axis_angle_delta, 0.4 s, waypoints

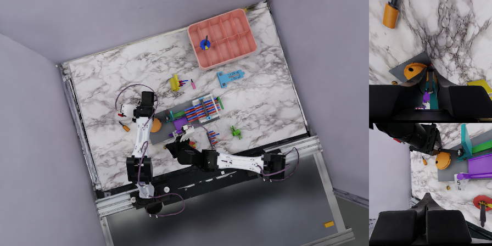R 219 131 174, 67 52 -52, 2 -72 -69, 0. L 388 197 50, 13 29 -95, 92 -40 0, 17. Camera 228 49 1462, 5 -1 -100, -29 -96 0

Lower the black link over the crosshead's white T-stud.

right position: 0.0 0.0 0.0; rotation: 0.56 -0.62 -0.55 0.1
left position: -3.0 1.4 0.7; rotation: 0.03 0.06 1.00 17.2; gripper: 0.0
